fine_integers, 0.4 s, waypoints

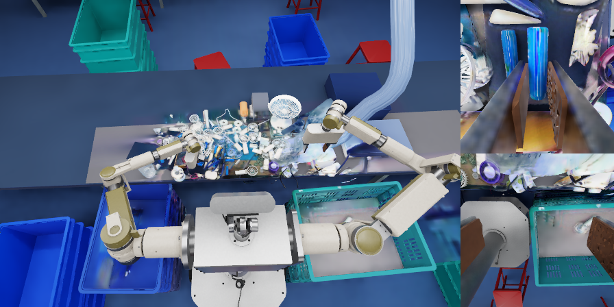R 424 -363 334, -2 1 -100, 1 -100 -1, 84. L 501 225 56, 0 0 -100, -98 19 0, 13. Camera -131 25 1338, 47 0 -88, -2 -100 -1
42369,-36267,33374,-31296,-177,293,8400,50108,22540,5623,19986,-24209,-25,1328

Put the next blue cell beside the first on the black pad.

42369,-36267,33374,-31296,-170,311,8400,50201,22574,4165,19998,-24199,-30,1038
